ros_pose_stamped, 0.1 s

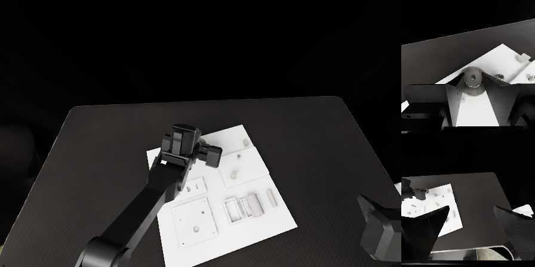R 351 -253 282, 76 0 -65, -2 -100 -2, 86. L 585 89 63, 74 -20 -64, -27 -96 -1, 29. Camera 273 48 605, 55 5 -84, 3 -100 -3
right_pose: {position: {x: 0.3505, y: -0.2529, z: 0.2817}, orientation: {x: -0.907, y: 0.014, z: -0.420, w: 0.007}}
right_gripper: {position: 0.0859}
left_pose: {position: {x: 0.5850, y: 0.0885, z: 0.0629}, orientation: {x: 0.896, y: -0.124, z: 0.423, w: 0.055}}
left_gripper: {position: 0.0290}

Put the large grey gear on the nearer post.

right_pose: {position: {x: 0.3506, y: -0.2527, z: 0.2820}, orientation: {x: -0.907, y: 0.013, z: -0.421, w: 0.007}}
right_gripper: {position: 0.0860}
left_pose: {position: {x: 0.5616, y: 0.1135, z: 0.0600}, orientation: {x: 0.898, y: -0.110, z: 0.424, w: 0.049}}
left_gripper: {position: 0.0000}
